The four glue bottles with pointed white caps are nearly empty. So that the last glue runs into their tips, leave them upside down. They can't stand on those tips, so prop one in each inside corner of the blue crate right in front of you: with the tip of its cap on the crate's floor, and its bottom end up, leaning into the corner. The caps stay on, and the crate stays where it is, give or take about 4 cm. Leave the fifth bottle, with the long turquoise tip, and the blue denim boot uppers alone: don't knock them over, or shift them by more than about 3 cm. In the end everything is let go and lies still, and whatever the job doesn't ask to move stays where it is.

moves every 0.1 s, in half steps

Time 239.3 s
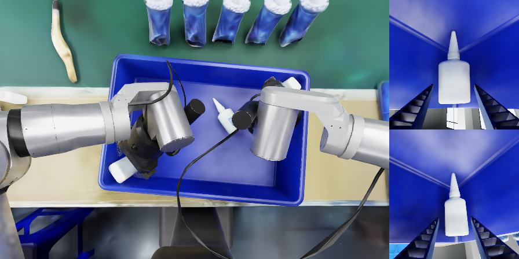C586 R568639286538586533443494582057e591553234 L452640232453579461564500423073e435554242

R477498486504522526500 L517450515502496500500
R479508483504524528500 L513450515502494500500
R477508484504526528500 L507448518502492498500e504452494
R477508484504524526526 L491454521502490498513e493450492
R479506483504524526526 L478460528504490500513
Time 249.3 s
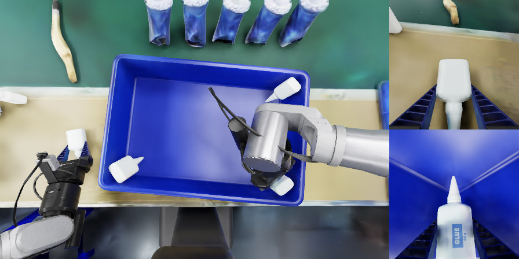C586 R565646219534584458577500563055e591558234 L400664249485553584598501517056e378567188

R502508498e490488505 L500506500
R502510496e490486507 L500508500
R504510500 L500508500
R502506498 L498504500
R500500500 L500500500
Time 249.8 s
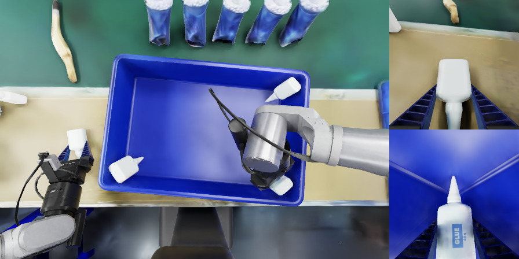C586 R565648219534584458577500563055e590557235 L400665249485553584598501518056e379569188

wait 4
R500504500
R500506500
R500504500500500500514 L500500500500500500521
R500502500500500500513 L500500500500500500521
R500502500500500500511 L500500500500500500517
hold
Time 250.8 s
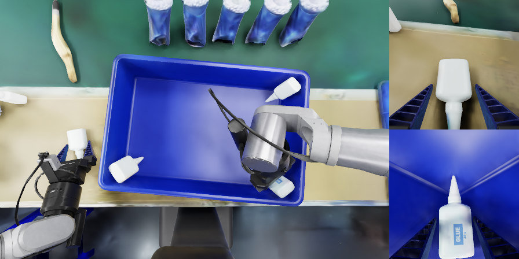C586 R565649219534584458577500563066e589557235 L400666249485553584598501518076e379568188

hold
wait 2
R494476506 L503476484
R491452513 L506454468
R486436523 L504460470492500499500
R484432523 L503474482484500495500
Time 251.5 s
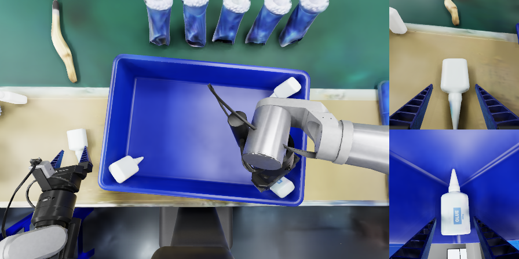C586 R563639221534584458577500563067e589552235 L400659244485556581598501518076e377560186

R483444519 L504478494486500495500
R485444521e486452501 L502488506482500495500
R485436521e484444499 L499496512474500496500
R488444523 L499492520480502495500
R517450513 L501490520477502494500
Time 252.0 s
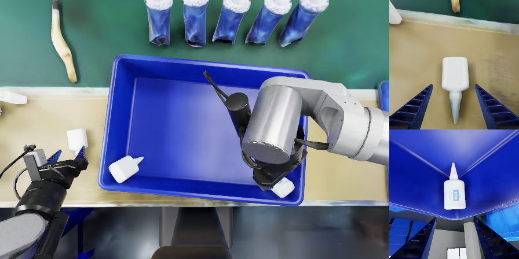C586 R560625225534584458577500563067e587542235 L400658244488573567598501517076e378547184

R541450509 L499494516470500494500
R532466506e518460477 L502488522482500495500
R536474501e520462475 L502488522484500497509
R552472500 L497494512478500496509
R552472500 L497488520482500495505
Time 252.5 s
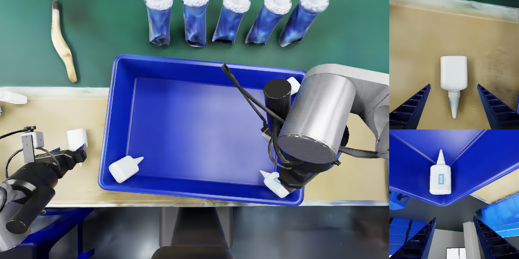C586 R571616226534584458577500563067e594534228 L400657246491587548599500517084e379542184

R528484500 L493492515490498499500
R508494499 L497492516484500497500
L499496512468500494500
L496488526466498494500
L496486526463498493500
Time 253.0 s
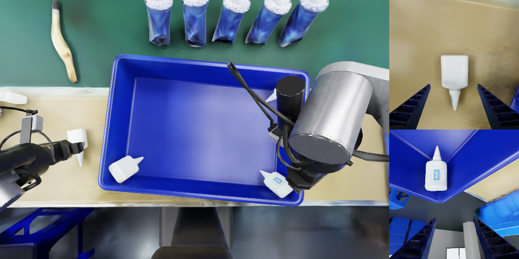C586 R574615226534584458577500563067e596534226 L400656248495597524599501517084e380544190

Re496490498 L496486526463500493500
Re496490498 L494488524466498494500
L494490523466498494500
L491490521466498494500e522556563
L491490521468496496500e526556560
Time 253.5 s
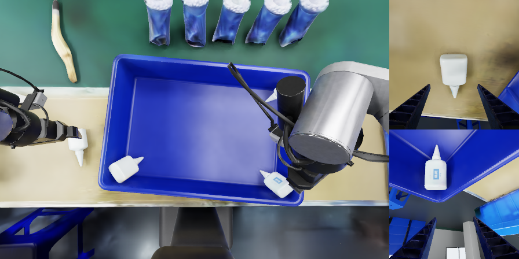C586 R574615226534584458577500563067e595533226 L399653252501599489599500516084e384554206

L497494514472496494500
L497494512478498496500
L495494512478498498500
L495494510476498498500
L497494510476496498500
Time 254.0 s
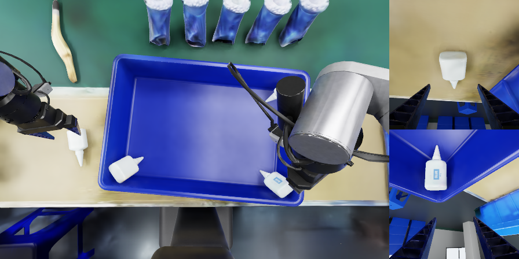C586 R574615226534584458577500563067e595532226 L399652254505594466599500516084e394563219

L497496508486496499500
L496498504
L496498498
hold
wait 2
L503520488
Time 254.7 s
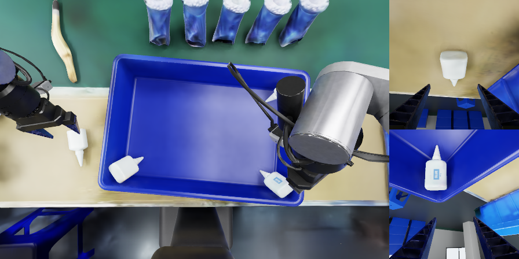C586 R574615226534584458577500563067e595532226 L399652254506593463599500517084e397566223

L506540476
L506558468
L506564468
L504556472
L505540480500502500488
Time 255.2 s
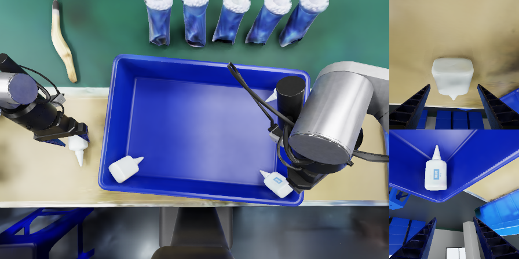C586 R574615226534584458577500563067e595532226 L400665248506593463599500517082e395570220

L503530488500502500488
L501516492500500500460
L498506498500500500460
L498500500500500500460
L500500500500500500460
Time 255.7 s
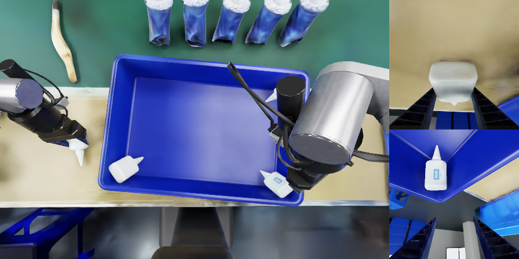C586 R574615226534584458577500563067e595532226 L401668246506593463599500517056e395571219

L500502500500500500460
L500502500500500500460
L506476506504500502490
L513450511506498504490
L530424528514496505490
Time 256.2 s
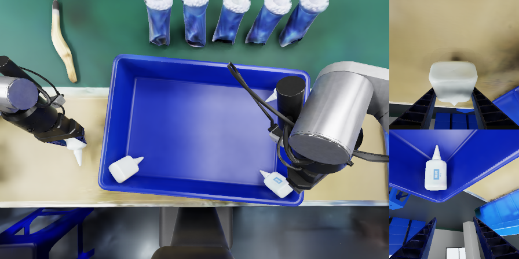C586 R574615226534584458577500563067e595532226 L402661248505594466598502519056e393567218

L547412537521494507490
L553406544525496508490
L553406544523496510490
L553408542523496510490
L555408542525496508490e500470498
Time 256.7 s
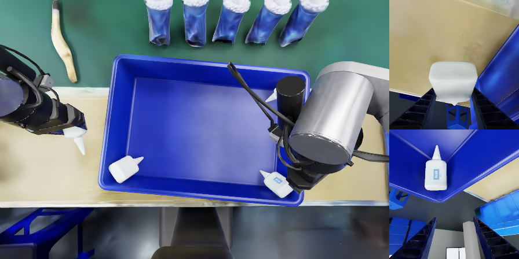C586 R574615226534584458577500563067e595532226 L415638259497599486596506527056e390553215

L557410542525496510490e506474504
L559412544525494510490
L567420547527494510490
L576428549531492512490
L573456541527494512490
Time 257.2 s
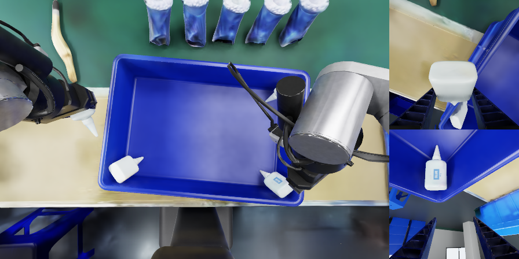C586 R574615226534584458577500563067e595532226 L431618270487599510592509538056e395548220

L569478535525496512490
L556490528521494511490
L554504528521494509490
L554518532525494510490
L548520523519496511490e544494531
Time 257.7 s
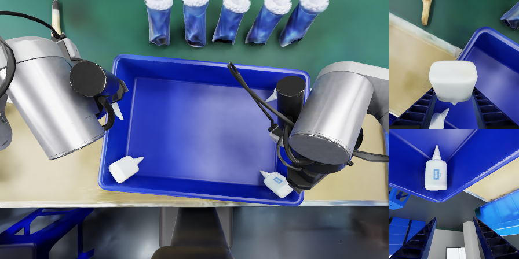C586 R574615226534584458577500563067e595532226 L446619279476593529588508546056e406549230

L544524523519496511490e548494533
L543530535525492512490
L540532523519494509490
L532536524519494511490
L528544534525490512490
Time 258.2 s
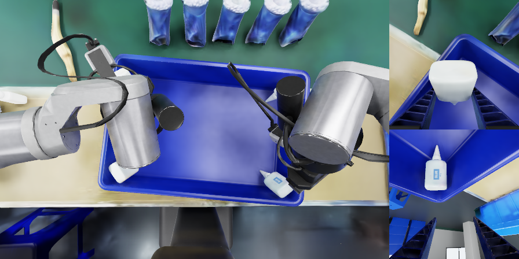C586 R574615226534584458577500563067e595532226 L456627287465582545584506554056e419552238

L524540522517494511490e556514522
L510544525517494511490e551514516
L503544538525492510490
L502546526519492511490
L493536521513494509490
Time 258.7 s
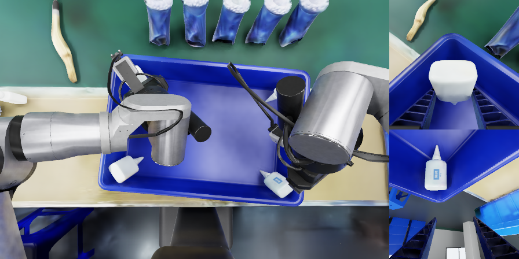C586 R574615226534584458577500563067e595532226 L459638294456570556580503559056e432560242

L489528519513494507490
L489526515510494505490e522508502
L493520511506498504490e520502503
L493510513506498504490
L495510510506498504490
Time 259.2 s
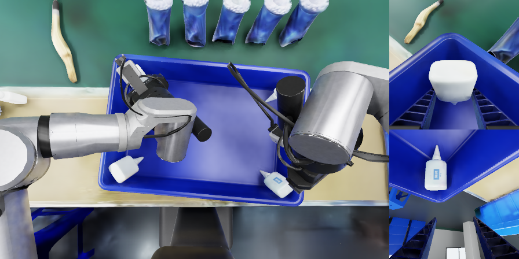C586 R574615226534584458577500563067e595532226 L458643298451563560578501562056e437563242

L496510506
L494508506504498502490
L497508508
L496510506504498502490
L496508506
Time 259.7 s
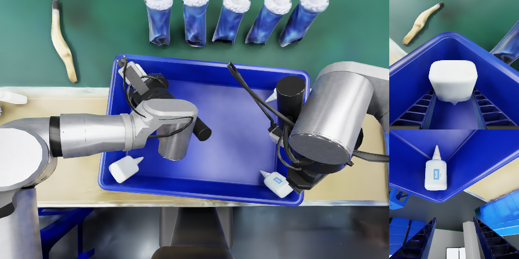C586 R574615226534584458577500563067e595532226 L457645299450561562578500563056e438565242

L498504502
hold
hold
hold
L498504502
L498508502
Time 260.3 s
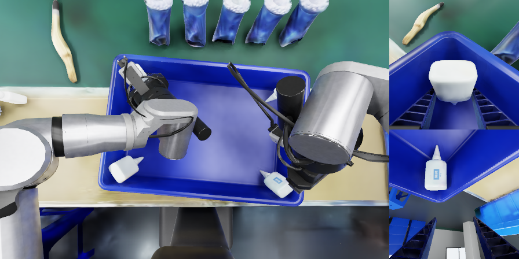C586 R574615226534584458577500563067e595532226 L456646300450560562577500563056e439566242

L496512502
L498508502
L498508502
L498510502
L496512502
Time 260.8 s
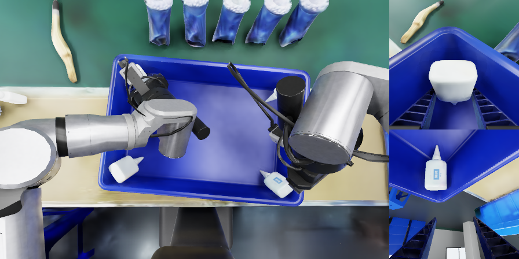C586 R574615226534584458577500563067e595532226 L456648300450560562577500563056e439567242

L496508502
L498508500
L500510500
L500512498
L500508500
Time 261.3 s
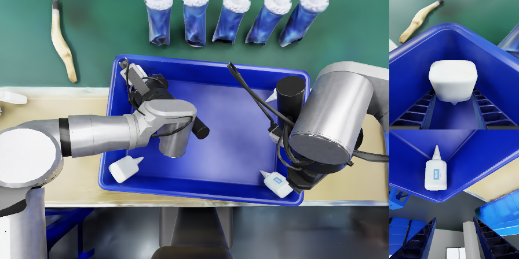C586 R574615226534584458577500563067e595532226 L456650301449560562577500563056e439569242

L500500500
hold
hold
hold
hold
L500502500500500500514
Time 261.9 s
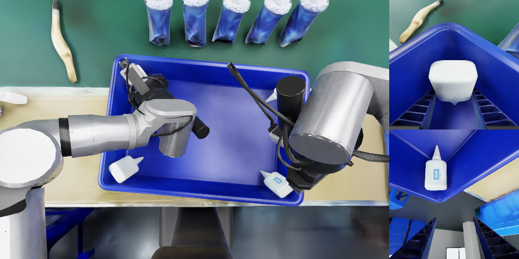C586 R574615226534584458577500563067e595532226 L456650301449560562577500563057e439569242

L500502500500500500513
L500502500500500500511
hold
hold
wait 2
L509478489
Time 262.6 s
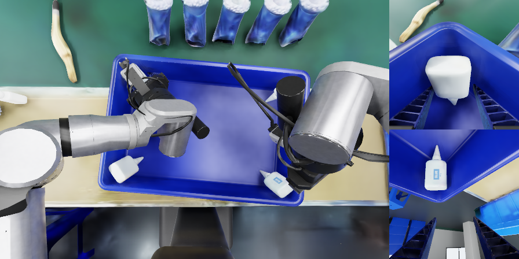C586 R574615226534584458577500563067e595532226 L456650300449560561577500563068e439568242

L518456477
L525422478
L521406481
L514392493
L506392500
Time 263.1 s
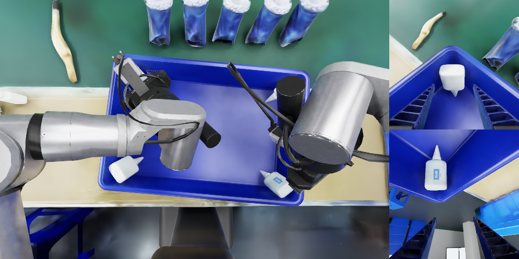C586 R574615226534584458577500563067e595532226 L459629296449561561577501564068e438557243

L502434504
L504480502e504476500
Le506486500
L502496502
hold
